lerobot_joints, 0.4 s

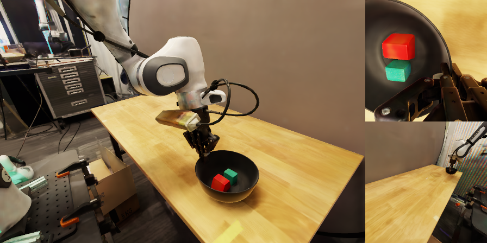R joints -4 23 -12 -127 -14 153 -12, 541 -182 59, 2 -21 -98, -16 96 -21, 4. Camera 264 -534 417, 46 76 -45, 84 -54 -6
{"j1.pos": -4.0, "j2.pos": 22.9, "j3.pos": -12.1, "j4.pos": -127.0, "j5.pos": -14.4, "j6.pos": 153.3, "j7.pos": -11.7, "grip.pos": 5}

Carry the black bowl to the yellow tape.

{"j1.pos": -3.6, "j2.pos": 24.3, "j3.pos": -12.8, "j4.pos": -125.5, "j5.pos": -15.5, "j6.pos": 154.2, "j7.pos": -11.0, "grip.pos": 4}
